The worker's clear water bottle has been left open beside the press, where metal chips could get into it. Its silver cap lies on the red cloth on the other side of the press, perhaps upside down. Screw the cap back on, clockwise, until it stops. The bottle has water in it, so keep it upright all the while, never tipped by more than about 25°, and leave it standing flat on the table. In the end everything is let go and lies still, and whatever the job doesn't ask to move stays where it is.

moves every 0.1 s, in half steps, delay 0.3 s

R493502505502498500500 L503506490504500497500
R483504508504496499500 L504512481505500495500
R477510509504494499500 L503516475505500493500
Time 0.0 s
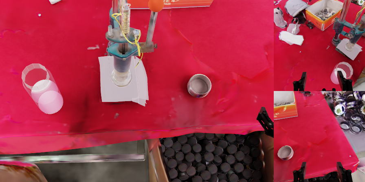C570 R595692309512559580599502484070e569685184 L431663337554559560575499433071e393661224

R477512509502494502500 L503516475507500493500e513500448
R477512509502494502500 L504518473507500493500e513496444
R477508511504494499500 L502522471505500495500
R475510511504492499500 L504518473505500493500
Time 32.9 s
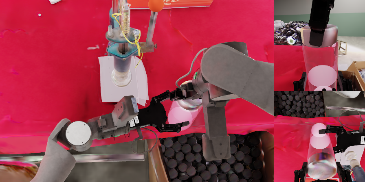C570 R541687316503598519400503500066e591586254 L543709315597499524524500403070e435687233

R503500504504538497500e495510507
R503498504504538497500e495510507
R500500502502538500500
R501500504502538500500
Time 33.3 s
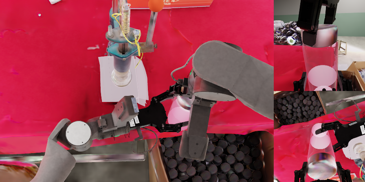C570 R541687316509598518403504525066e588586256 L543709315597499524524500403070e435687233

R501500504502538498500
R500500502502538498500
R500500502502530500500
R500500502502522500500e482492502
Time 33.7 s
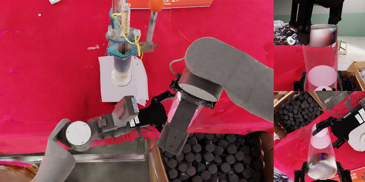C570 R541687316516597516416505554066e586587257 L543709315597499523523500403070e435687233

R500500502502512500500e486490502
R501498504
hold
hold
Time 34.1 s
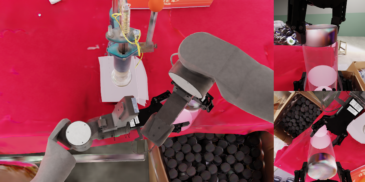C570 R541687316519597513426505567066e583587258 L543709315597499523523500403070e435687233

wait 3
R498500502500508500500
R498500500500514500500
R498500500500522498500
R496500499500530498500
R496500499502532500500
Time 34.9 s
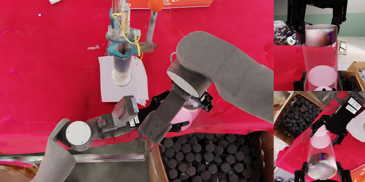C570 R541687316520597513430505571066e582587259 L543709315597499524524500403070e435687233

R498500498502532500500
R496500499500532500500e479500507
R494502497498532500500e475500507
R498502500500524498500
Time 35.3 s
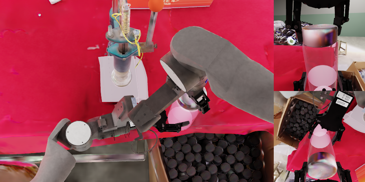C570 R542687317524597509449504586065e579587260 L543708315597499524524500403070e435687233

R500500500500518498500
R498500500500510500500
R500502500
hold
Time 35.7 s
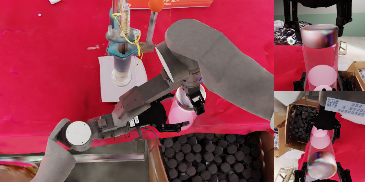C570 R541687316525597504465505594065e576588261 L543709315597499524524500403070e435687233

hold
R498500500500500500514
R498500500500500500505
R500500498
R498502498
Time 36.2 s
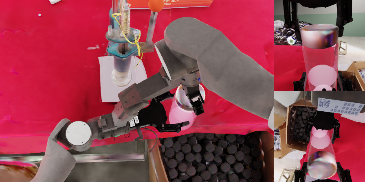C570 R541687317525597504467505594066e576588261 L543709315597499524524500403070e435687233

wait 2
R498494498
R496488499
R494478497
R492472497
R494472499
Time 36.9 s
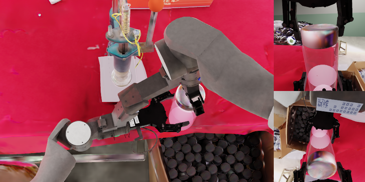C570 R541686317526597504467505594069e575587261 L543709315597499524524500403070e435687233

R500474498 L492500499
R508472497 L484498500
R512470496e500470486 L480496501500498500490
R510476497e496472486 L484494502
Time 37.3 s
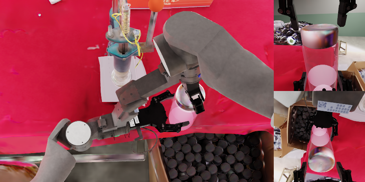C570 R540681316526597504467505594069e575584260 L542709315597499523523499403070e434686233

R518482500 L480496501500494500490
R522486495 L474496501500494500490
R526486495 L470498500500494500490
R526486495 L468496502500494500490
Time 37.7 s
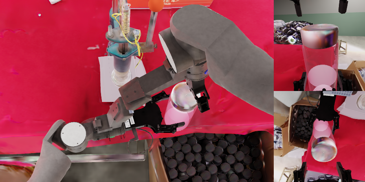C570 R542676315525597504466505594069e576580257 L539708315597499525525500403070e432686231

R526486495 L468494502500494500490
R522488497 L474494501502494500490
R520490497e502482488 L474496501500494500490
R520492495e500482488 L472496500500494500490
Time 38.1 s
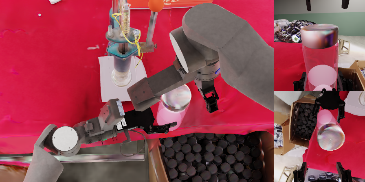C570 R546674315525597504466505594069e578578255 L533708315596500529529499404070e429685227

R520492497 L468496502500492500490
R518494498 L468496500500492500490
R520492497 L468496500500494500490
R520492497 L468496500500494500490
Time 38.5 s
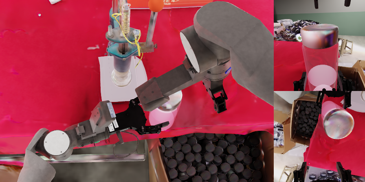C570 R549672314525597504467505594069e580576253 L527708314594500533533499406070e426684224

R520492497 L468496502502494500490
R518494496 L472496502502494500490
R514496496 L472496502500494500490
R510498499 L470496500500492500490
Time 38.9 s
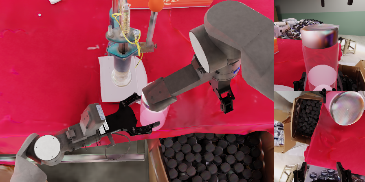C570 R552671314525597504466505594069e582575252 L521708314593500537537499407070e423682220

R510498499 L468496500500492500490
R510496497 L470498500500494500490
R510496497 L468496500502494500490
R510498499 L468496500502492500490
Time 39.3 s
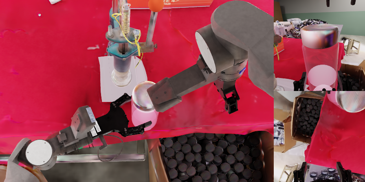C570 R554670313525597504467505594069e583574251 L516708314591501541541499409070e421681217

R512498498 L468498500500492500490
R510498497e497490494 L472498500
R508498497e495490495 L472496502500494500490
R504498499 L470496502500494502490
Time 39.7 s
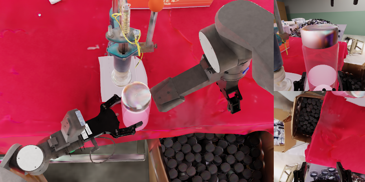C570 R555670313525597504467505594069e583574250 L510708314589501545545499411070e419679214

L468496500500494500490
L468498500502492500490
L470498500502492500490
L470498500500494500490
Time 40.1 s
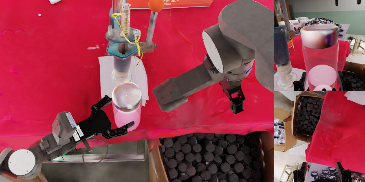C570 R556669313525597504467505594069e583573250 L504708314588502548548499412070e417677211

L468496500500494500490
L472496500500494502490
L472496504500494502490
L471496506500494500490
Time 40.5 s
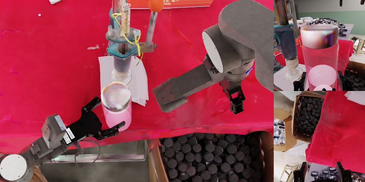C570 R556669313525597504467505594069e583573250 L498708314585502552552499415070e416675208

L467498506500492500490
L468498504502492500490
L468498504502492500490
L469498506500492500490
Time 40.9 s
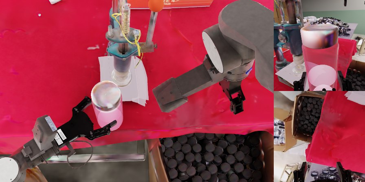C570 R556669313525597504467505594069e583573250 L492708314583503556556499417070e414673205

L469500506500492500490
L476496505
L477498511500494500490
L476498517500494502490
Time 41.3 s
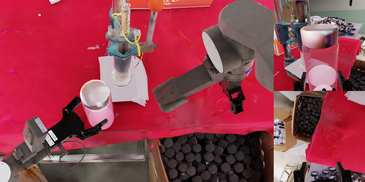C570 R556669313525597504467505594069e583573250 L487708315580503560560500420070e414672204

L475500522500492502490
L473498522500492500490e508504499
L473498522500492500490
L475496524500492500490
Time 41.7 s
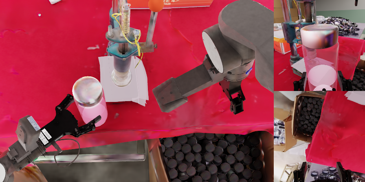C570 R556669313525597504467505594069e583573250 L482708318577503563563500422070e413671203

L481496521500492500490
L485496524502494500490
L488498530502496500490
L486498534500494500490
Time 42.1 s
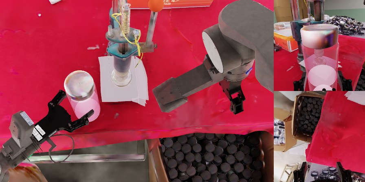C570 R556669313525597504467505594069e583573250 L478708321574504567567500426070e414672203

L488498534
L488496532502496500490
L488496532502496500490
L488496532502494500490
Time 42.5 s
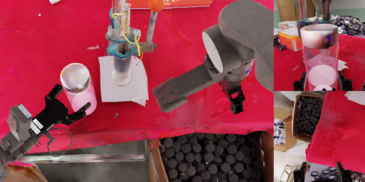C570 R556669313525597504467505594069e583573250 L476709326572504569569499428070e415674206

L489496526
L493498523
L495502523
L495500523
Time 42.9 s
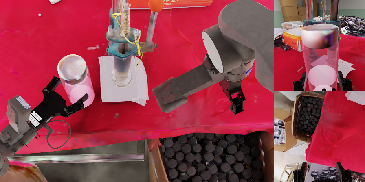C570 R556669313525597504467505594069e583573250 L474709331570504571571500430070e415675209

L497500521500498500490
L498500518
L498500516
L496500515
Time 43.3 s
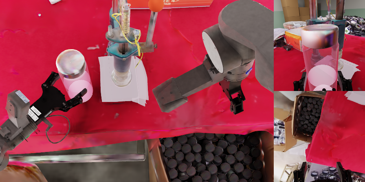C570 R556669313525597504467505594069e583573250 L473710335570504572572499430070e416677212

L496500515
L498498514
L500498512
L500498512
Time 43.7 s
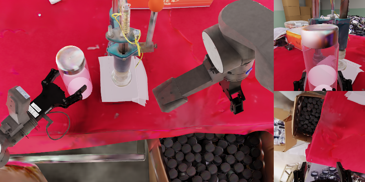C570 R556669313525597504467505594069e583573250 L472710337569504572572499431070e416677214

L497500510
L497500510
L499500510
L499500510
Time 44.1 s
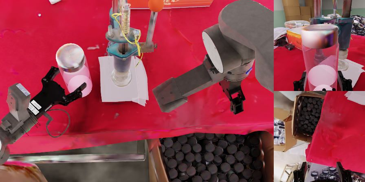C570 R556669313525597504467505594069e583573250 L472711339569504572572499431070e416678215

L499500510
L499500510
L499500508
L499502506
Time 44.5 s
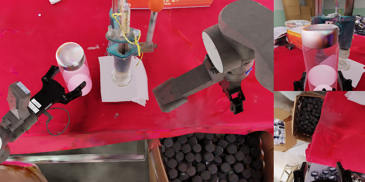C570 R556669313525597504467505594069e583573250 L472712340569504572572499431070e417679217

L498504502
L498504502
L498504502
hold
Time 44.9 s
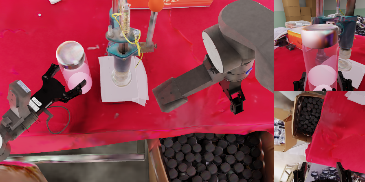C570 R556669313525597504467505594069e583573250 L472712341569503572572500431070e417679218

hold
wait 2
L498502500498498502514
hold
hold
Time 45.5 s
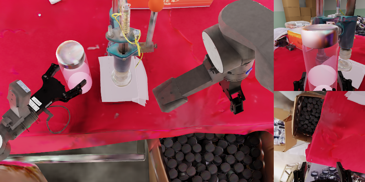C570 R556669313525597504467505594069e583573250 L472712342569503572572500431070e417679218

hold
hold
L497502496
L495500493
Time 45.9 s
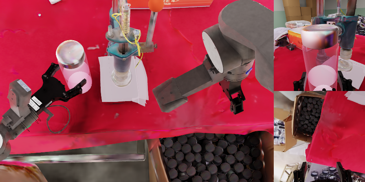C570 R556669313525597504467505594069e583573250 L472712342569504572572500431070e417679217

L488496487
L486492486
L486490486
L490490487
L488488485
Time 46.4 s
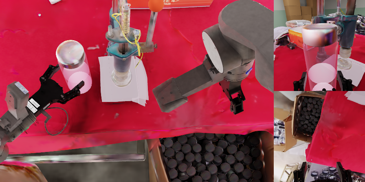C570 R556669313525597504467505594069e583573250 L470712340568504573573500431070e416678216

L486484484
L483484482
L488486483
L488486483
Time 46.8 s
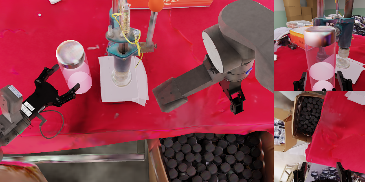C570 R556669313525597504467505594069e583573250 L467709337568504573573500432070e414676213

L488482483
L490488489
L497496496
hold
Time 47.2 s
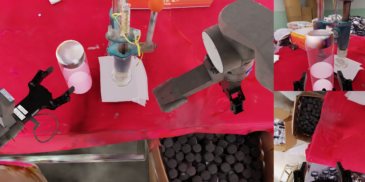C570 R556669313525597504467505594069e583573250 L464706334568504573573500432070e413674210

hold
hold
hold
hold
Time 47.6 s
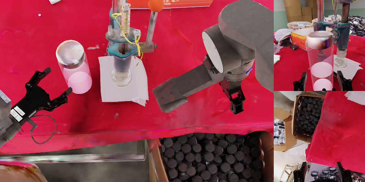C570 R556669313525597504467505594069e583573250 L464706333568504573573500432070e412673209

hold
hold
hold
hold
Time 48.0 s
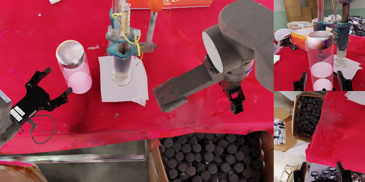C570 R556669313525597504467505594069e583573250 L464706333569504573573500431070e412673209

hold
hold
hold
hold
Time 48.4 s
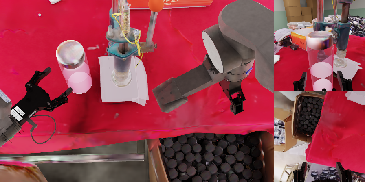C570 R556669313525597504467505594069e583573250 L464706333569504573573500431070e412673209

done
